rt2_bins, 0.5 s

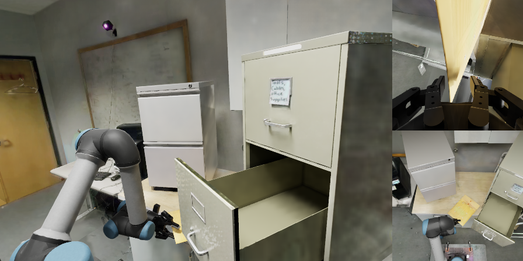R 431 -10 15, 22 -94 -28, 26 -22 94, 40. Camera -190 -596 690, 80 55 -23, 55 -83 -8

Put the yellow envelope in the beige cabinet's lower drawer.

0 129 125 127 128 128 128 134
